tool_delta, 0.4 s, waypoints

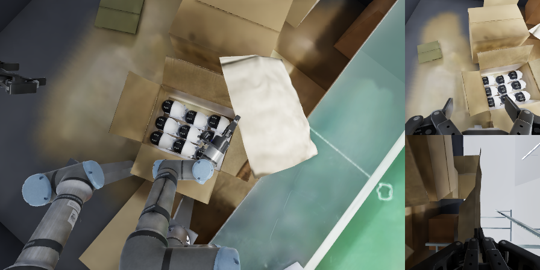R 154 847 143, 57 5 82, 3 -100 5, 4. L -475 522 213, 23 89 40, 88 -1 -48, 88. Camera 952, 0 100 8, 100 0 0

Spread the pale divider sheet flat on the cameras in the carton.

R620494393506562500496
